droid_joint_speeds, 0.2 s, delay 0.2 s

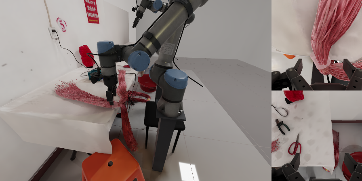R joints -73 -55 -111 -77 81 14, 380 -479 1148, 48 -2 -88, -2 -100 2, 87. L joints -60 -80 -142 -47 90 20, 339 451 782, 0 0 -100, 16 -99 0, 83. Camera 121 932 1159, 14 -84 -52, -99 -16 0

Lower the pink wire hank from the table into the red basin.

[0.00, 0.00, 0.00, 0.00, 0.00, 0.00, 0.01, 0.01, -0.06, -0.05, 0.12, 0.00, -0.10, 0.06]
